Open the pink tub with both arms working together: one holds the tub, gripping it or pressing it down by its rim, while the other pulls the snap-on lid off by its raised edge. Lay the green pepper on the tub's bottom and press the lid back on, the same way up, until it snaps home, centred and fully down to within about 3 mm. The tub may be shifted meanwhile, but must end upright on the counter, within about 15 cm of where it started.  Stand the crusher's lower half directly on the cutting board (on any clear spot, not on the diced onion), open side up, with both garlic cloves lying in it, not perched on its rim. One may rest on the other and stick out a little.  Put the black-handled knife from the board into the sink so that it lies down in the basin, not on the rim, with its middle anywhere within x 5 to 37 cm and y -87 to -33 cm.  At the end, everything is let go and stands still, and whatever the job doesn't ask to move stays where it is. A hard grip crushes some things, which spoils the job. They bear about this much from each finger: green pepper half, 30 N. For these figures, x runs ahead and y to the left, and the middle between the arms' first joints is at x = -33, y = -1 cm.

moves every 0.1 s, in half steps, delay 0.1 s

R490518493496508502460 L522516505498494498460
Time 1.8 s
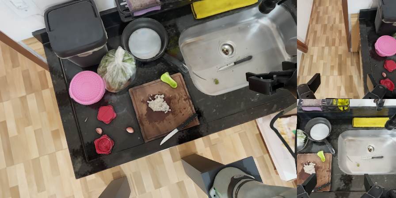C579 R574616292486588546596500530088e604572145 L402615236483587546596503529088e467572100

R483534485492518502460 L541534512494488496460
R469558476488528501460 L573558522490482491460
R465568474488534503460 L585568527491476489460
R460580470486538505464 L595576529491474489467
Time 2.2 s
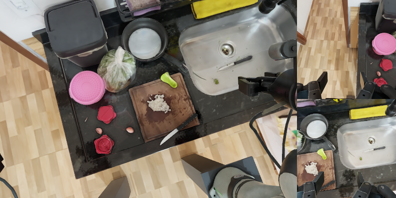C579 R569625288491591541599503514061e601572145 L412624238483590539592500539061e468571101

R458580470484540505474 L595574529491474489476
R456582468482540505483 L597574529489474489487
R456580470484540505493 L596574531489474489500
R456582470484540505500 L596576533489474489500
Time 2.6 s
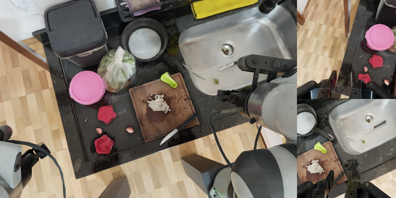C579 R560645280499596529598507480030e595568147 L435642244484595527581497559033e468564111

R456582470484540505500 L596576531489474487500
R454582469484540505500 L596574531489474487500
R454582469484540505500 L596574531489474489500
R456584468484540505500 L592578531489474489500
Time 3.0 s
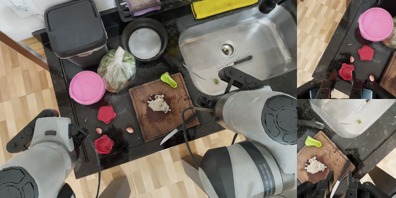C579 R552660274502598518589506454030e590562154 L453656249488598517569496572033e467555125

R455586472484540505500 L592582533489474487500
R461588476486534505500 L584586531489472487500
R465592480490526503500 L581592528489472487500
R475594485494518504500 L569602526492480492500
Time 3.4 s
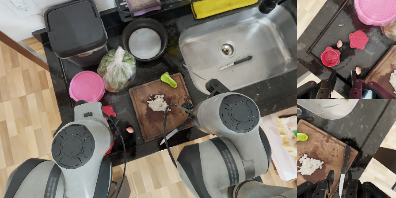C579 R544678267502600505573502431030e584553169 L471674254495600506552498585033e463548149

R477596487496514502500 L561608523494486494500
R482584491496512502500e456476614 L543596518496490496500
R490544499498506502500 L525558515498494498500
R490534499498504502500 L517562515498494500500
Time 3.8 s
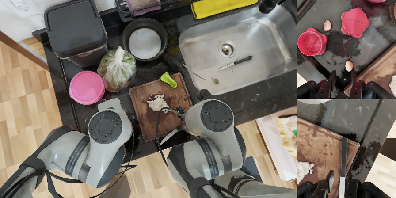C579 R540696264501600501566500424030e577546191 L482694257500600501543499590033e448548179

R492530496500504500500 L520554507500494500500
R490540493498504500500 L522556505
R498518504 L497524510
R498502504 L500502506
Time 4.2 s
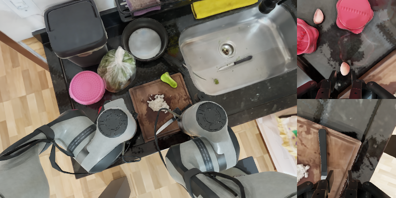C579 R539702263500600500563499423030e574546201 L485705258501600500540500591033e437554194

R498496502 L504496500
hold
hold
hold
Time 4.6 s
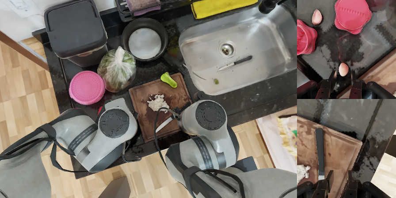C579 R539702264500600500563500423030e574546203 L486705259500600500541500591033e438554195

R497500524 L498508498498484500500
R491500548 L498518494498470500500
R488506567500498502500 L500534494500480500500
R488514565 L504544496502494498500
R492526538 L502536500
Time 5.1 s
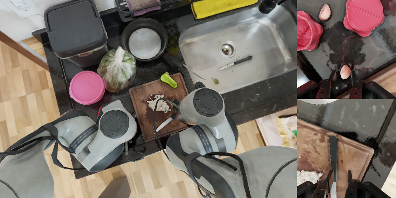C579 R537703275500600500564500423030e574546213 L485710257500600500527500596033e438556198

R495532512 L500522504
R496528500 L502506506500500502467
R500516504 L504502502500500502468
R500506504500500500470 L502502502500500500470
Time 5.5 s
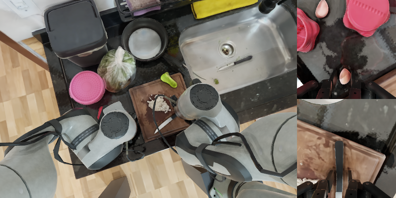C579 R537708276500600500564500423030e577548225 L485713257500600500527500596025e438558201

R498502502500500500470 L500502502500500500480
R496500500500500500473 L500502500500500500480
R500502502500500500483 L502502500500500500480
R500502502500500500486 L496470498500502500490
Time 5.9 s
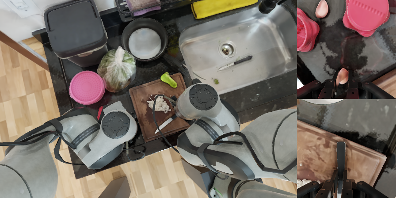C579 R537708276500600500564500423014e578548226 L485713258500600500527500596021e438557200

R500502502500500500486 L490436493500504500490
R502472504500500502486 L442432469500522500490
R508440506 L405456443500540502490
R527410520e461482342 L392488432498544498490
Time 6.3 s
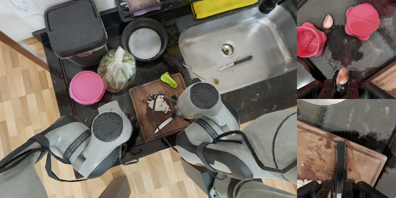C579 R537706277500600500564500423014e577548222 L479703254499600500538500592021e441551188

R539400526e475492344 L397492438500544498490e589478403
R535428526 L421494450500538500490e580488422
R533462522 L428496458502530500490e559494439
R515488511 L459498476502516500490e530498468
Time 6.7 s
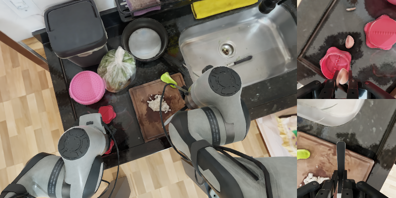C579 R544690282500600501564501423014e573546198 L462701244500600499561501580021e452547173

R506492504 L492498496
L506498504
hold
hold
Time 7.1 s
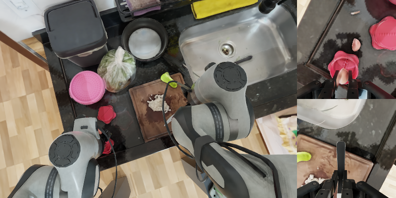C579 R545689283499600500564501423014e573546198 L459701243500600500564500577021e454546171

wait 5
R523500517500504500490 L504518504
R546500537500508500490 L507534510
R577502562498514500490 L507528510500498498514
R588504575498516500490 L502508508500498498510
